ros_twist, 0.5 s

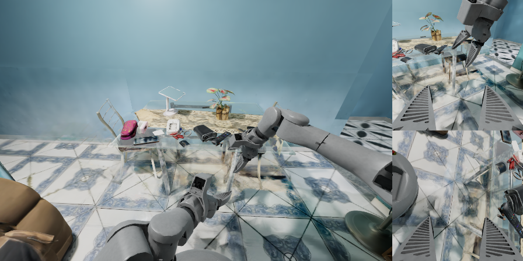R 497 -168 78, 37 28 -88, 91 8 41, 114. L 306 -54 103, 78 -41 -47, -47 -88 0, 119. Base. Camera -119 24 604, 87 -1 -50, -1 -100 1

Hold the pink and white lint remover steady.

right_twist: {linear: {x: 0.000, y: 0.024, z: 0.055}, angular: {x: -0.35, y: 0.03, z: 0.62}}
right_gripper: {position: 0.109}
left_twist: {linear: {x: 0.000, y: 0.000, z: 0.000}, angular: {x: 0.00, y: 0.00, z: 0.00}}
left_gripper: {position: 0.119}
cmd_vel: {linear: {x: 0.000, y: 0.000}, angular: {z: 0.000}}
